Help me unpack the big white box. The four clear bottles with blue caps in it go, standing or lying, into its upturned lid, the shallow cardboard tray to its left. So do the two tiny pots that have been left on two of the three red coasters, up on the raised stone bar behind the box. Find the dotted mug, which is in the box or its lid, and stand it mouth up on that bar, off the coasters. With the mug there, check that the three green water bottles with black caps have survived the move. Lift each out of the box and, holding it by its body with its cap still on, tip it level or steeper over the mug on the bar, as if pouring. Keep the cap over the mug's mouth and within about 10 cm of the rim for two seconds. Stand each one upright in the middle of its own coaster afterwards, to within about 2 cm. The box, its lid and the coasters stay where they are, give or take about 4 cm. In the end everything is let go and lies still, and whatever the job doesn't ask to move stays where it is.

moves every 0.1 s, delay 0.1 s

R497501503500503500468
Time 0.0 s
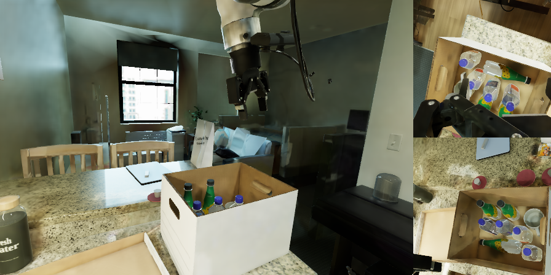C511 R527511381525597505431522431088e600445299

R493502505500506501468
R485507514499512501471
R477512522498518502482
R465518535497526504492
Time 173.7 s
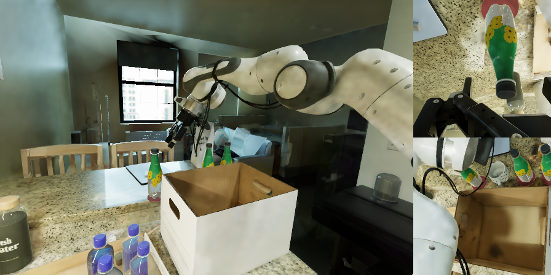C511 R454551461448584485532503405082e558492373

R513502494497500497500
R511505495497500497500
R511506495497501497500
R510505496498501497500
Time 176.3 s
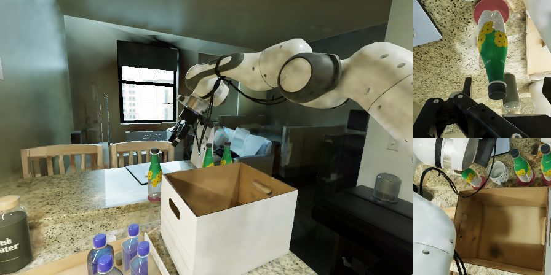C511 R458550460450585483532500405082e560488372

R499502501
hold
hold
hold
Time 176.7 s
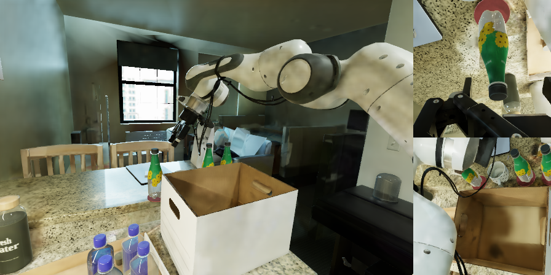C511 R458550460450585483532499405082e560488372

hold
hold
hold
hold
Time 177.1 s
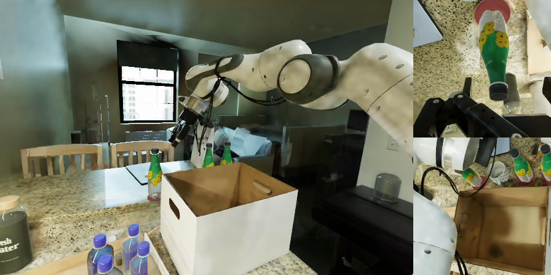C511 R458550460450585483532500405082e560489372

hold
hold
hold
hold
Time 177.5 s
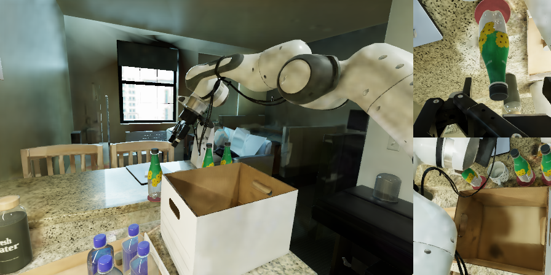C511 R458550460450585483532500405082e560489372

hold
hold
hold
hold
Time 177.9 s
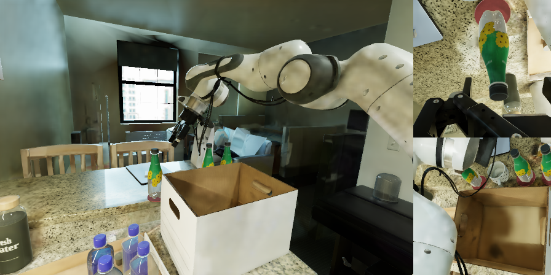C511 R458550460450585483532500405082e560489372

done
